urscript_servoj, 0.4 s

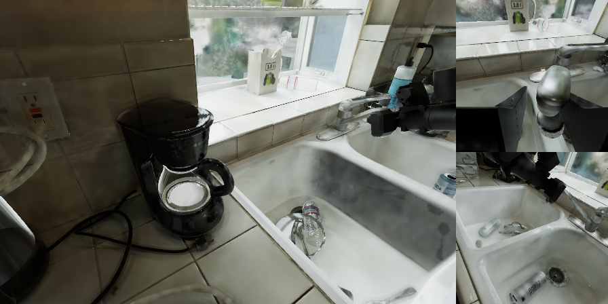R joints 1 135 72 39 13 5, 585 -33 151, 89 -22 -41, -23 -97 2, 35. Camera 332 633 411, 71 -46 -54, -55 -84 0
servoj([0.0107, 2.3524, 1.2487, 0.6760, 0.2300, 0.0863])
rq_move(150)

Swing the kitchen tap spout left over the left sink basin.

servoj([0.0535, 2.4030, 1.3521, 0.6198, 0.2642, 0.1096])
rq_move(152)
